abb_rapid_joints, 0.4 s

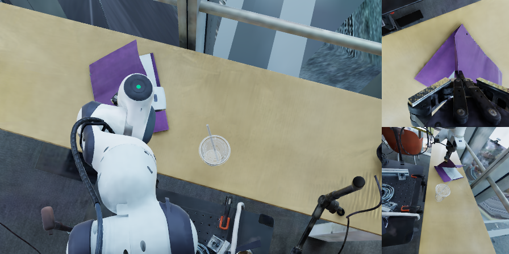R joints 18 15 7 -130 18 153 29, 511 260 148, 5 23 -97, 34 91 24, 2. Camera 177 -35 1422, 26 7 -96, 28 -96 0
MoveAbsJ [18.0,15.2,6.9,-130.1,18.0,152.6,29.3], vmax, fine, tool0;
g_MoveTo 2.1;

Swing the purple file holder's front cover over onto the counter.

MoveAbsJ [18.3,13.4,6.3,-133.0,14.7,154.5,32.6], vmax, fine, tool0;
g_MoveTo 0.4;
